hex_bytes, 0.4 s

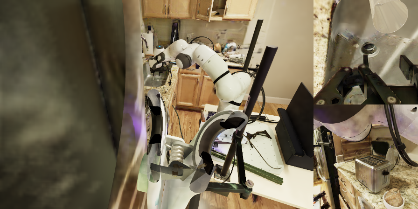R -4 671 1498, -8 92 39, -100 -6 -7, 53. Camera 759, 0 57 82, 100 0 0

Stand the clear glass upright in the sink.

8018057FE80080080065A
